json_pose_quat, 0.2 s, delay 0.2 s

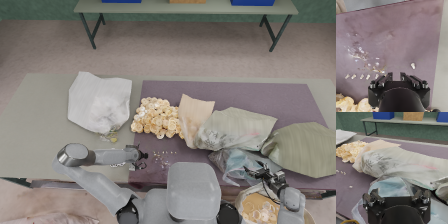R 295 -444 225, 74 31 -60, 39 -92 0, 88. L 390 213 46, 33 -20 -92, 12 98 -17, 19. Camera -83 27 1350, 55 3 -84, 3 -100 -1
{"right": {"position": [0.295, -0.444, 0.225], "rotation": [0.087, -0.876, -0.179, -0.440], "gripper": 0.088}, "left": {"position": [0.390, 0.213, 0.046], "rotation": [0.171, 0.044, 0.980, -0.093], "gripper": 0.019}}

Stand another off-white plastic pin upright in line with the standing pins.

{"left": {"position": [0.396, 0.264, 0.068], "rotation": [-0.064, -0.151, 0.986, -0.010], "gripper": 0.017}}
